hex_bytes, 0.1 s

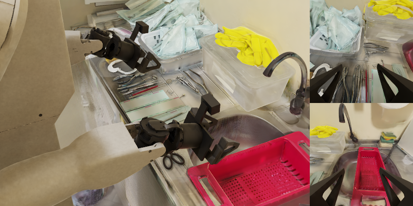R 168 665 645, 84 35 41, 44 -1 -90, 89. L -15 717 1032, 72 57 40, 53 -8 -84, 89. Camera 813, 0 66 75, 100 0 0

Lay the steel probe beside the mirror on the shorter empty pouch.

80080080080080080002176387D7FE81F75682B019
